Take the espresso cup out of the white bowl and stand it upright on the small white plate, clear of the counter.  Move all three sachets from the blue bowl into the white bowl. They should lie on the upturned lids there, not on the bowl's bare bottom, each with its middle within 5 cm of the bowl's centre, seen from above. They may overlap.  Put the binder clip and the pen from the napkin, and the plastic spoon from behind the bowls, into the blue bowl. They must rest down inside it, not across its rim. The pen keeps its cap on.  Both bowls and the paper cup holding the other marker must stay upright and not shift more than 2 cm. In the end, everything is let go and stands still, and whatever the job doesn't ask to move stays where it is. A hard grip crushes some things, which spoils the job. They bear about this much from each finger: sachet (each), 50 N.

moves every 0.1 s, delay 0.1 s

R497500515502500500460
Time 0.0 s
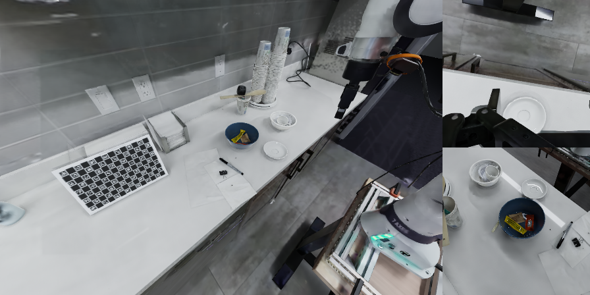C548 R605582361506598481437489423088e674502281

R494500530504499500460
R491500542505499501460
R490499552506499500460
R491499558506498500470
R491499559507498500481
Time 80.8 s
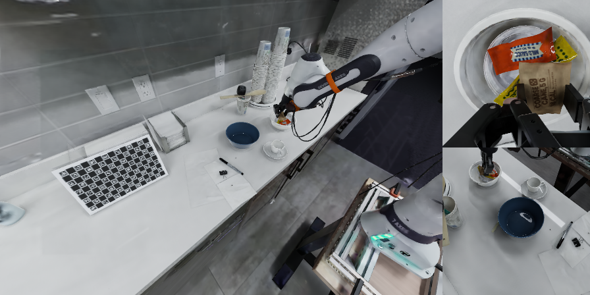C548 R589636434503596526403509480043e635512328

R513503496
R510505495
R509507495
R509509495
R509510496
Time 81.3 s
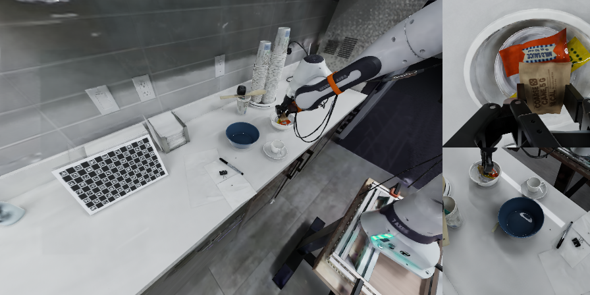C548 R591637435503596527403509479043e635513329

R508508497
R507506497
R507504497
R506502497
R506502497
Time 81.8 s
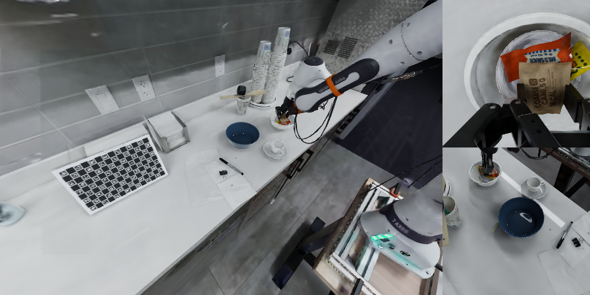C548 R592639435503596527403509479043e635513329

R505501497
R503501496
R500499496
R498498496
R498497497
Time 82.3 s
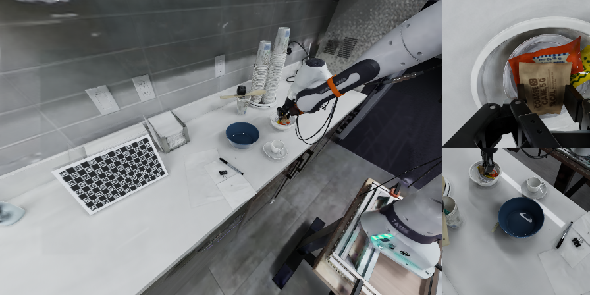C548 R594640434503596527403509478043e635513330

R499497498
R500497498
R501498499
hold
hold
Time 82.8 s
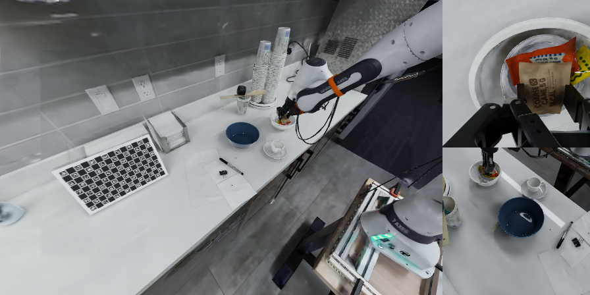C548 R593639434502596527403509478043e636513329

hold
hold
hold
R500501500500501500514
R500501500500501500511
R500501500500501500511
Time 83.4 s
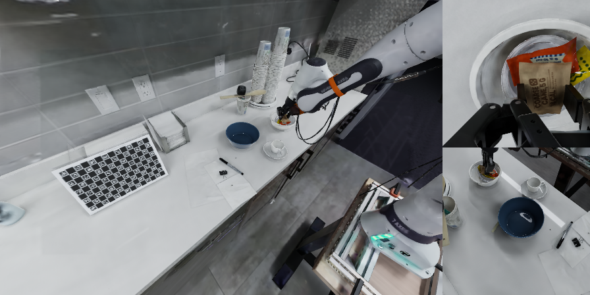C548 R594639434502596527403509478052e636512329

hold
hold
hold
hold
hold
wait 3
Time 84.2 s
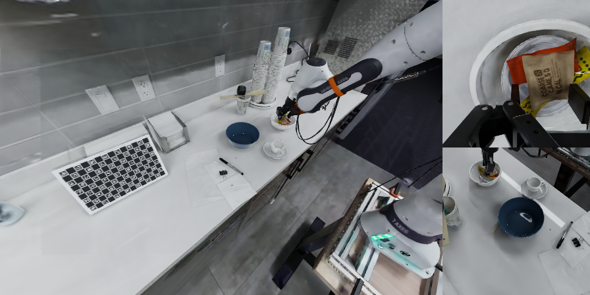C548 R594639434503596527403509478053e636512329

hold
R483489500498497500500
R467477500497494499500
R453475500495491499500
R445477500494488499500
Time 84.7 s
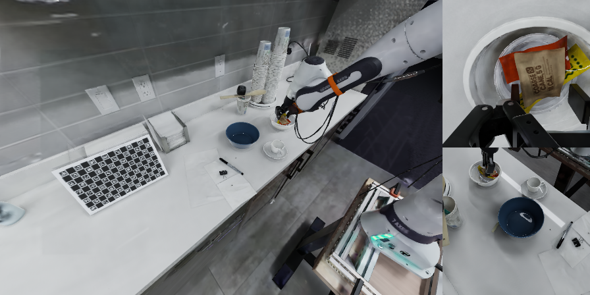C548 R588636433503597526403509476053e635513329

R444484501493487500500
R460493503494490500500
R461501505494490500500
R458505506493489499500
R451505506492487499500
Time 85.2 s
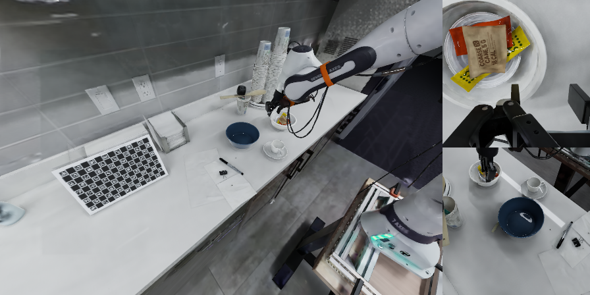C548 R573631431501598520407508465053e632514330

R459504507494490500500
R456504507494489500500
R454504507494489500500
R448504506493487500500
R457503506494490500500
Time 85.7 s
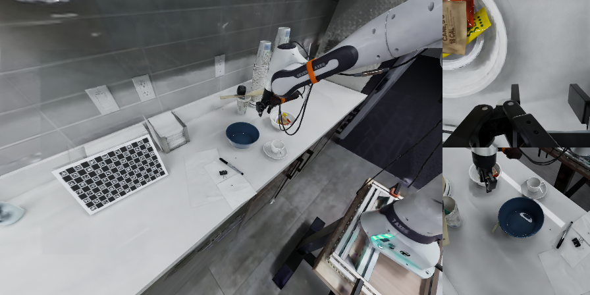C548 R559631431501599514412507454053e626520334

R455504506493489500500
R453505505493488500500
R449504505493488501500
R456504505494490501500
R460504506494491501500
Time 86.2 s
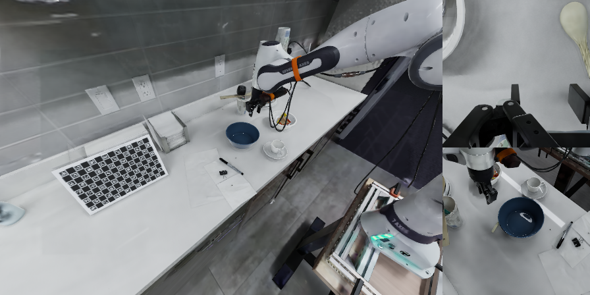C548 R545631431501600508417505444053e620528339

R465504506494491501500
R467504505495491501500
R469504505495492501500
R472504503496493502500
R475503503496494502500
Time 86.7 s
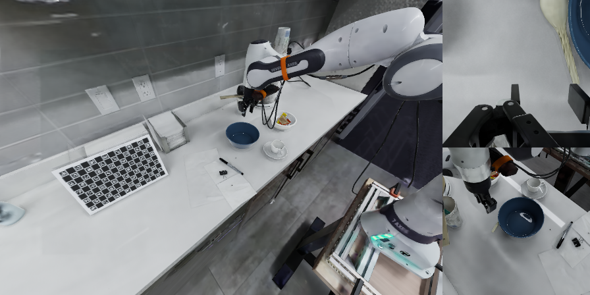C548 R536632431502600504421504439053e615535342

R478503502497494502500
R480502502497495502500
R481502501497495502500
R481503501496495501500
R484503500497495501500
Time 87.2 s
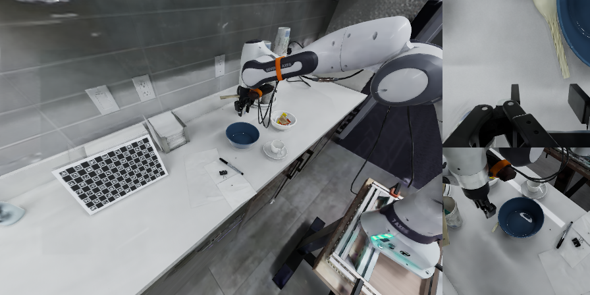C548 R532632432502600502423503436053e613539344

R486503501497496502500
R489503500498496502500
R491502500497497502500
R492502499497497502500
R492502499498497502500
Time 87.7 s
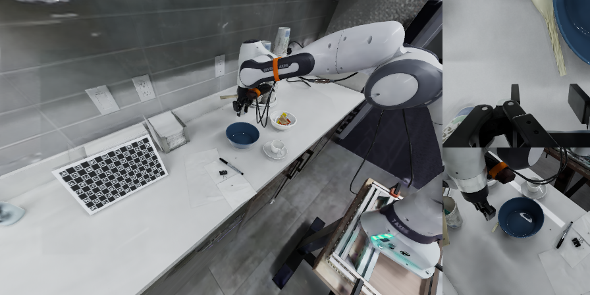C548 R530632432502600501424502435053e611542345

R494502500498497502500
R496502500
R498501500
hold
hold
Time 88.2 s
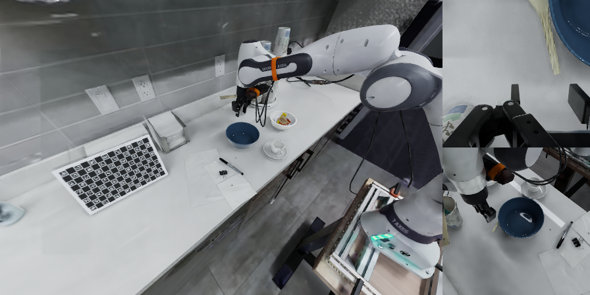C548 R529633432500600499426499433053e611544346

hold
hold
hold
R496505491500508500488
R491510482500515500488
R489521478501522499490
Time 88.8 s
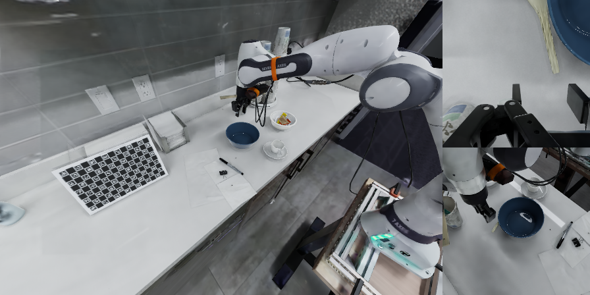C548 R528633431499600498423498436041e610544345

R488529478501525499500
R492537485502523499500
R497542493503521499500
R502539500503515499500
R503535502503510500500
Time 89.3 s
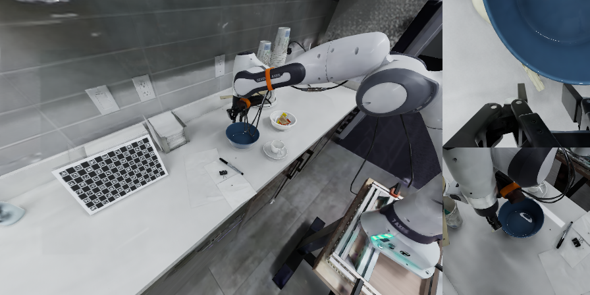C548 R524643424500600497411499455041e608546344

R502525503503506500500
R501517502503505500500
R501511501503504500500
R501508501503503500500
R501507501503503500500
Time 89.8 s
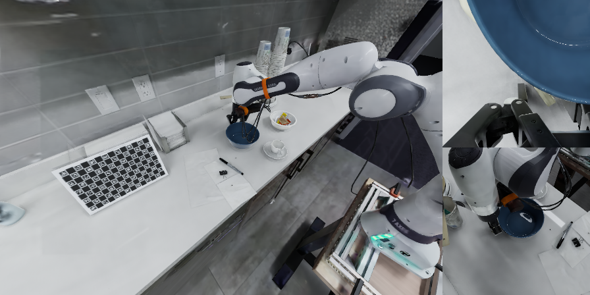C548 R525652425500600497409499459041e606549345

R501507501503503500500
R501506501503503500500
R501505501503503500500
R504504505503500500500
R507504509503498500500
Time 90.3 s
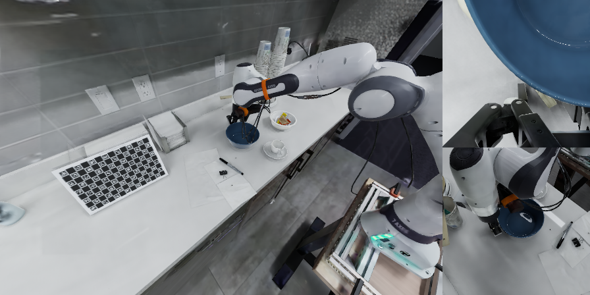C548 R525653425500600498409499459041e606550345

R511504511502493500500
R513504513502489500500
R514503515501485500500
R515503516501483500500
R514503516501482500500
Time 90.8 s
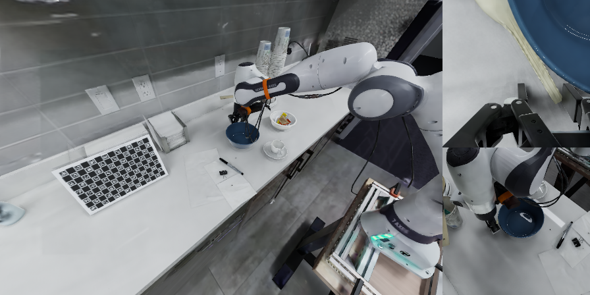C548 R528653429500600499414499449041e607550346

R511503514501483500500
R508503512501484500500
R507503511501484500500
R506504511502484499500
R507504512502484499500
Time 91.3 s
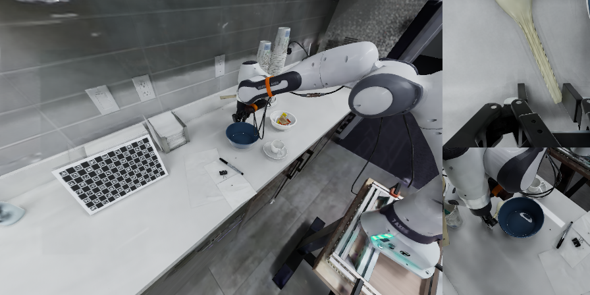C548 R531653432499600498425498434041e609550348

R506504511502487499500
R504503509502491499500
R503503508502494499500
R502503506502496499500
R501503506502497499500
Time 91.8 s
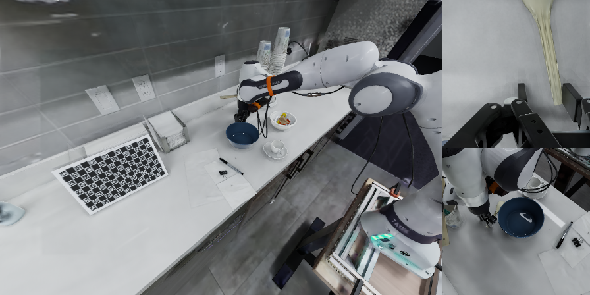C548 R532653433499600498431498427041e610550349

R501503506502497499500
R501503505
R500503504
R500503503
R500503502
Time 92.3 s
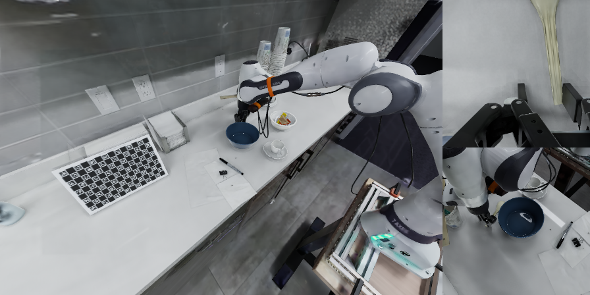C548 R533653435500600500433500425041e610550350

R500503501
R500503500
R500503500
R500503500500501500460
R500503500500501500460
R500503500500501500462
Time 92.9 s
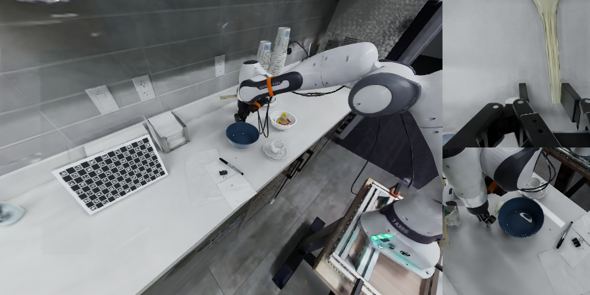C548 R532652435500600500434500425028e610551350

R502503499500501499472
R503504500500501499483
R503502499500501499491
R503502499500501499492
R503502499500501499491
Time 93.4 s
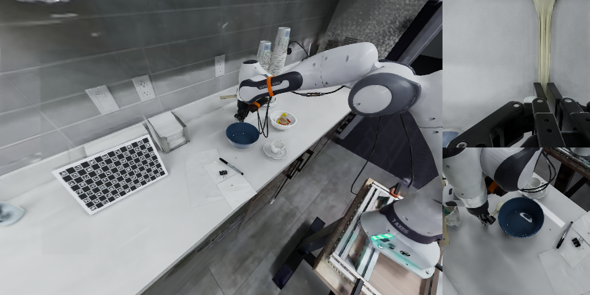C548 R532652435500600500434500425009e611550349

R503502499
R503502499
R503502499
R503502499
R504491498
R505480496
R507464494
R508448491
R510433487
R513425483
R513441482498501498491
R513461482497501498492
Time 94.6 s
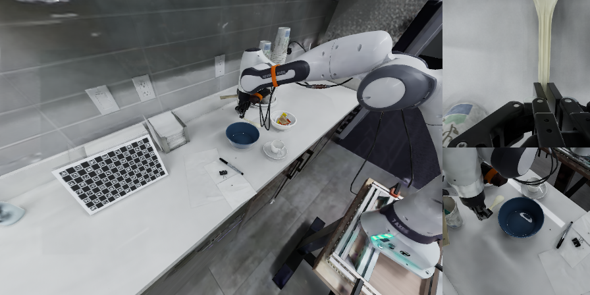C548 R532635436499600502434501425009e612545348

R512480482497501498492
R510491483497501498492
R509493484497501498492
R508491486
R507489487
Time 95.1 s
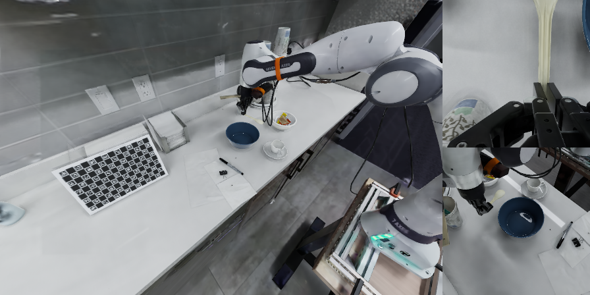C548 R533633434500600501434501425009e614541346

R505490489
R503493492
R501498495
R499502497
R497504499
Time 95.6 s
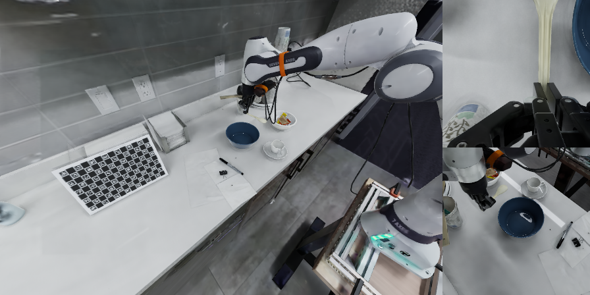C548 R536629431501600500434501425009e615537345

R496504501
R496502502
R497501504
R497501504
R498501505
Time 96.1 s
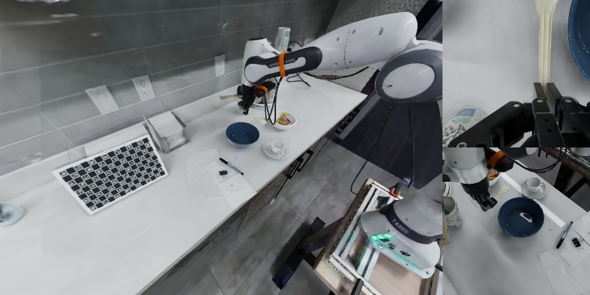C548 R535630430501600499433500426009e615537345

R498501505
R498501505
R498501505
R497501504
R497501503
R498501502
hold
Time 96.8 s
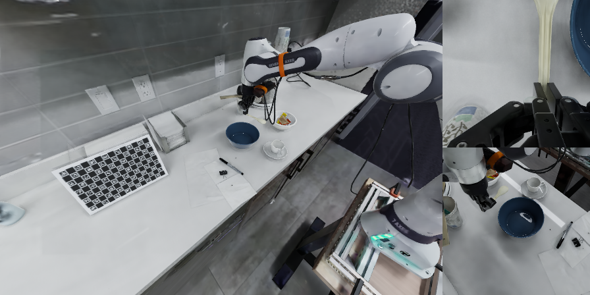C548 R535630431501600499433500426009e615538345

hold
hold
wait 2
R492494488503499503491
R484489477505499506491
R479485466507498508491
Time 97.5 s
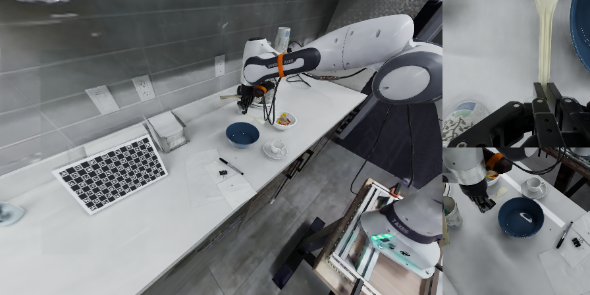C548 R531630432497600502433500425009e614537343

R479484454507499508491
R482484448508499509491
R485486445507499509491
R490499449507499508491
R496509455506499507491
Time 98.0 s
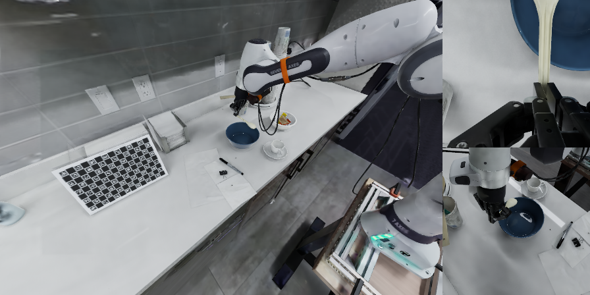C548 R519626420485598513435500424009e615529336

R500516462506499506491
R503517468505499505491
R506511475504499503491
R508508481
R509506485
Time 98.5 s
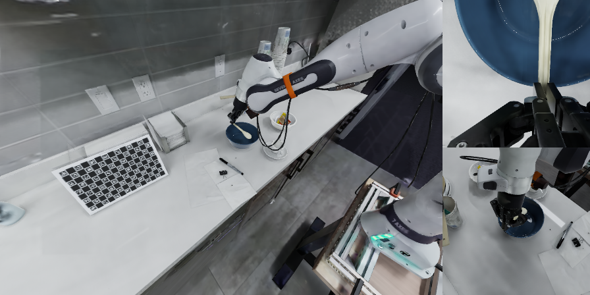C548 R516633412477596518435498424009e616525332

R508505488
R508506489
R507505490
R506507490
R505508491
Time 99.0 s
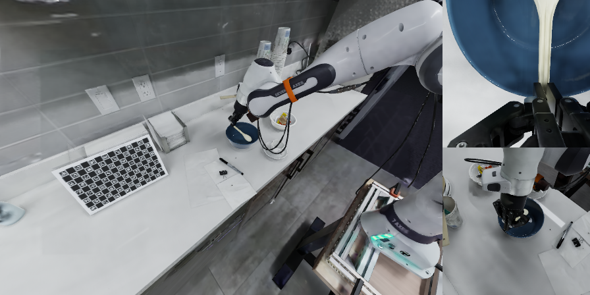C548 R517635411476596518435498424009e616525332

R505508492
R504506492
R504504493
R504503493
R504502494
